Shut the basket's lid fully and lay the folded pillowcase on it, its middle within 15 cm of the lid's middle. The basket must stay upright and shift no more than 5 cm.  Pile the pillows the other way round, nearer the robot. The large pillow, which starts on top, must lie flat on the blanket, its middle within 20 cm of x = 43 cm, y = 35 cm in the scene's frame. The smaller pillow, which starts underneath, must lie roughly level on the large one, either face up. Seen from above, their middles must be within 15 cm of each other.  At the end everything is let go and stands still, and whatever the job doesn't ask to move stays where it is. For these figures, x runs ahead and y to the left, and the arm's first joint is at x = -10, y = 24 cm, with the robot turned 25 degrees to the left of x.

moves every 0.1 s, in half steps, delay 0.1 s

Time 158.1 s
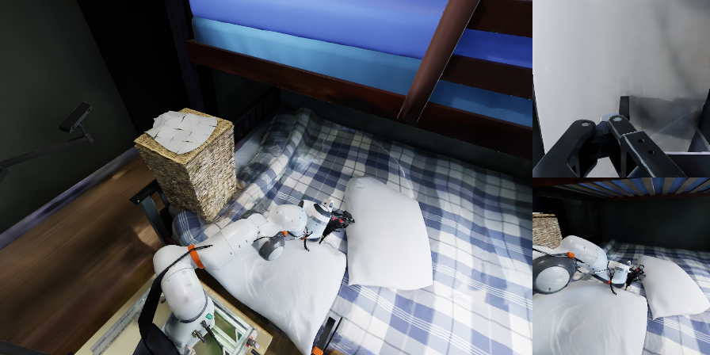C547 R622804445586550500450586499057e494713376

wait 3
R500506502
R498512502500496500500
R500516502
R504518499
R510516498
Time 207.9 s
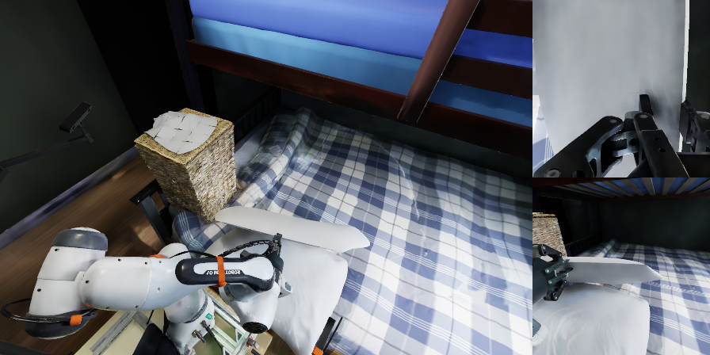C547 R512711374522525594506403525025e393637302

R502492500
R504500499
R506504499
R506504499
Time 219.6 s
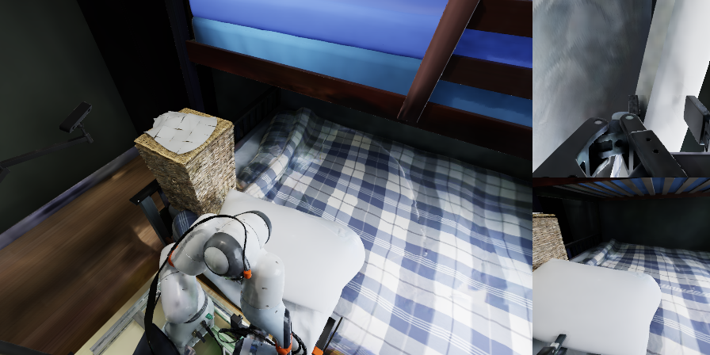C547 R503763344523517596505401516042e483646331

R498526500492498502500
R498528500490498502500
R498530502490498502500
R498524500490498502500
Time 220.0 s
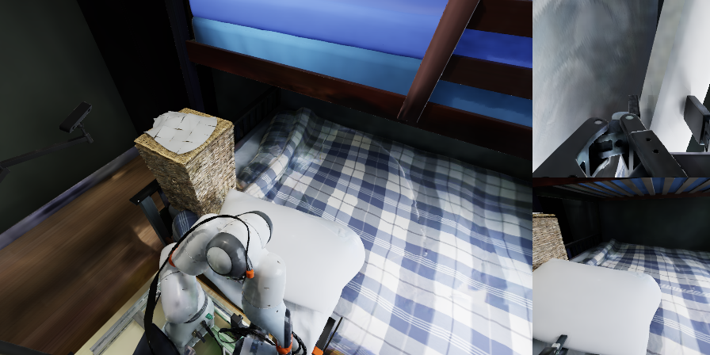C547 R503765344523518596505402518042e484647331

R498518500492498502500
R498514500495498503500
R498512500495498503500
R498512500495498503500
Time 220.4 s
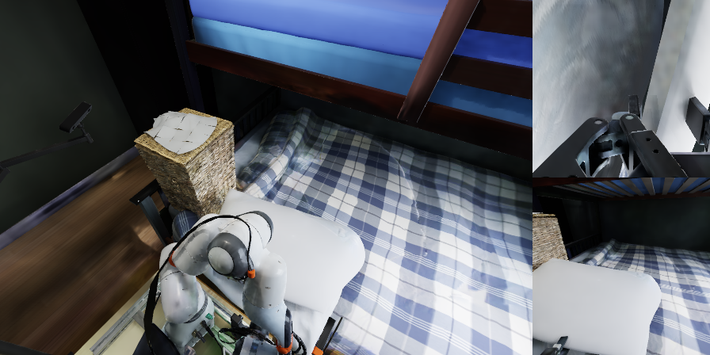C547 R503767344523519595505402519042e484647331

R498512500494498501500
R498510502
R499506504
R499502504
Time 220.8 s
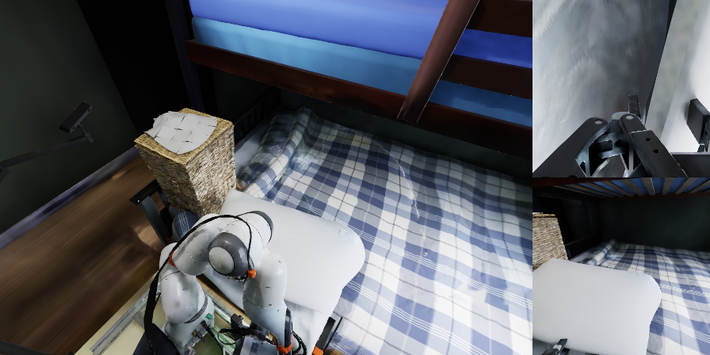C547 R503768343523521595506402521042e484647332

hold
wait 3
R495492487
R493486475
R490480461
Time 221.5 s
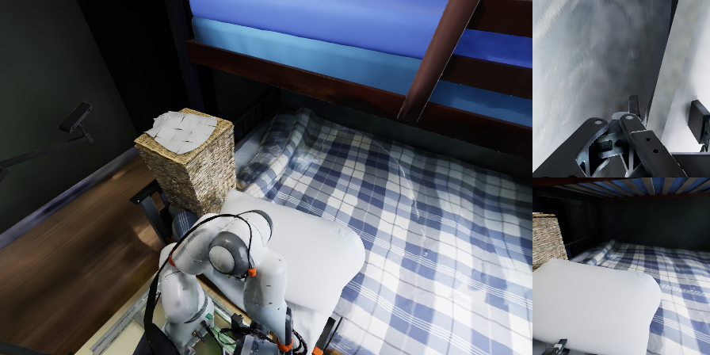C547 R503768343522522595506402521042e484647332

R486474454
R485462448498494502500
R489450445496492503500
R493436444495490503500
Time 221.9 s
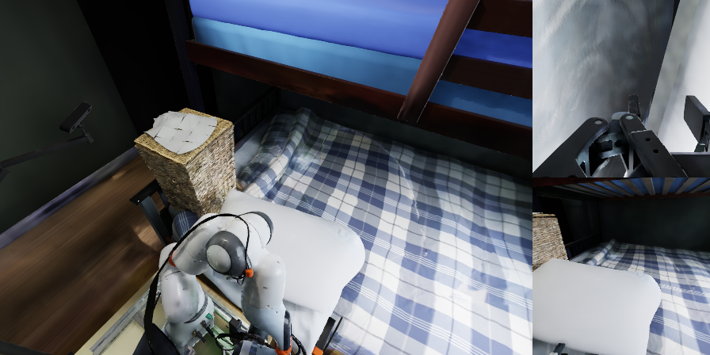C547 R501767338523525594506403524042e483646331

R497426447491488504500
R500424449489486506500
R500422453489486506500
R499440467493490506500e411442474
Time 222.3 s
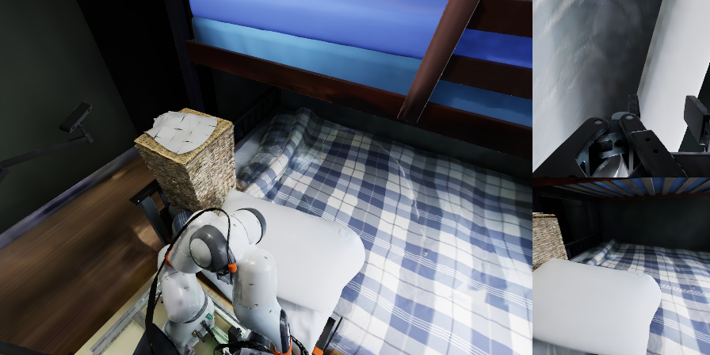C547 R501760329518532593505405531042e476640331

R496458482497494505500e433460473
R493472493
R489480498
R487486499503496504500
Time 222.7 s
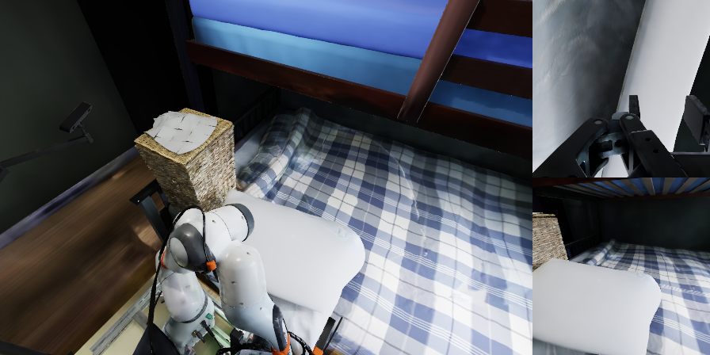C547 R503755326516535592505406535042e468635329

R485488499503496504500
R489490498
R493490497
R497492496
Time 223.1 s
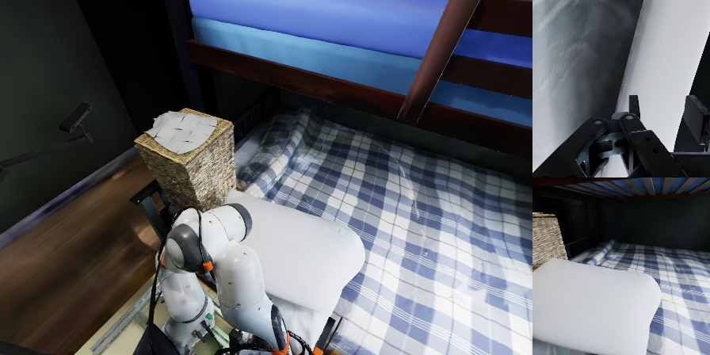C547 R501754327513535593506406534042e467634328

R500496498
hold
hold
hold
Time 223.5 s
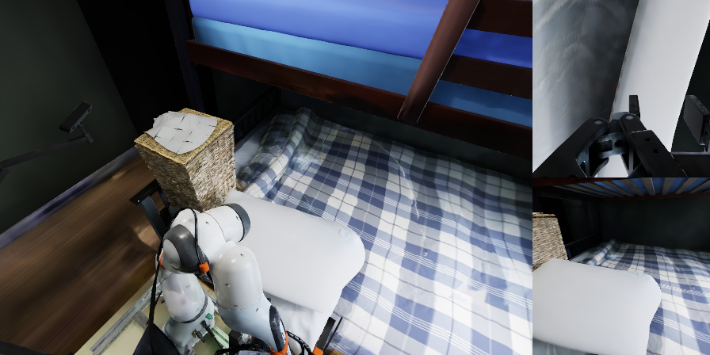C547 R501753326514534593506406534042e465634328

hold
hold
hold
hold
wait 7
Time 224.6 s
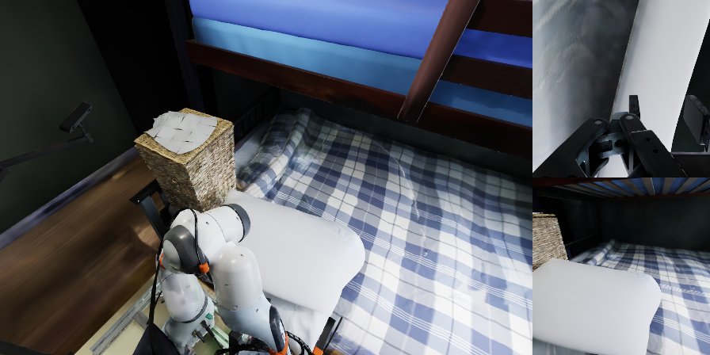C547 R501753326514534593506406533042e465634328

done
